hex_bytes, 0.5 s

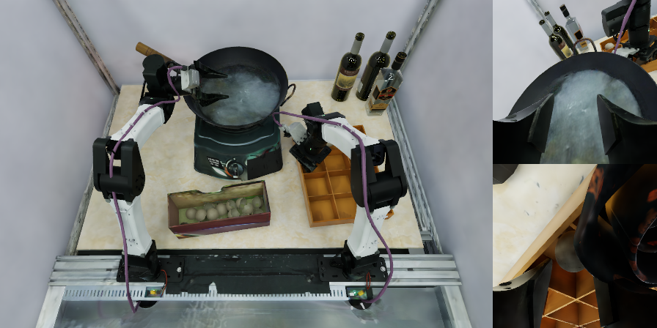R 194 925 497, -14 98 12, 68 0 73, 50. L -94 675 638, 100 -2 5, 6 47 -88, 58. Camera 959, -3 88 48, 100 4 0

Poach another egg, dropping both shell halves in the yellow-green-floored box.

7FE8008018008008006D28058027FF7F68067FE55E
